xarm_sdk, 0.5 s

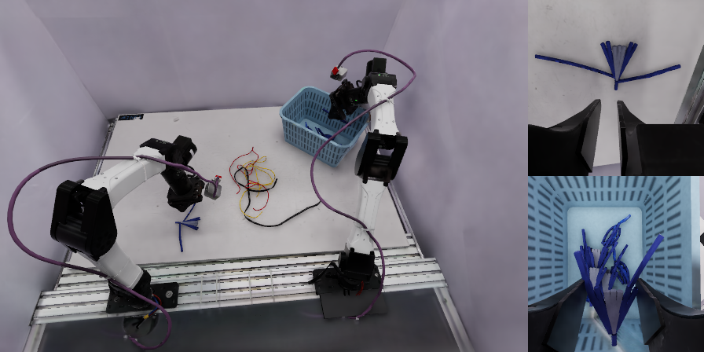R 555 -360 175, 55 55 -63, 73 -68 3, 52. L 251 185 91, -12 -17 -98, -99 7 11, 20. Camera -186 -46 864, 57 -4 -82, -8 -100 -1
right.set_servo_cartesian([554.6, -359.6, 174.9, 177.2, -50.9, 48.9])
right.set_gripper_position(509)
left.set_servo_cartesian([250.7, 185.0, 91.3, 173.5, -10.3, -92.7])
left.set_gripper_position(197)

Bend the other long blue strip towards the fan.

right.set_servo_cartesian([547.9, -351.8, 120.1, 180.9, -42.4, 46.8])
right.set_gripper_position(444)
left.set_servo_cartesian([241.5, 221.7, 61.8, 179.1, 0.5, -97.7])
left.set_gripper_position(203)
